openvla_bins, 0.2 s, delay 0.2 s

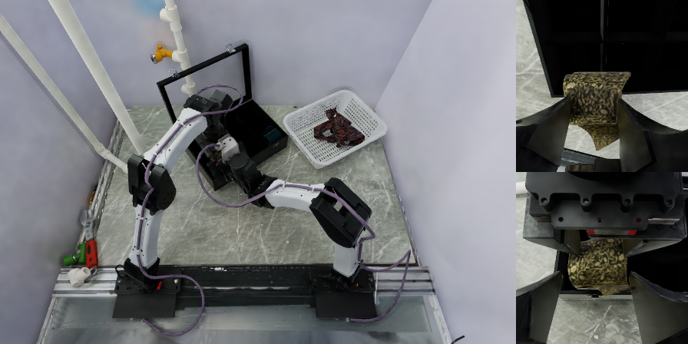R -115 -35 976, -55 -52 65, 80 -56 23, 79. L -134 -68 990, -8 28 96, 81 -54 23, 51. Camera 969, 2 -50 -86

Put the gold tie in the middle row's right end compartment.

128 128 128 128 128 128 118 128 128 128 128 127 129 119
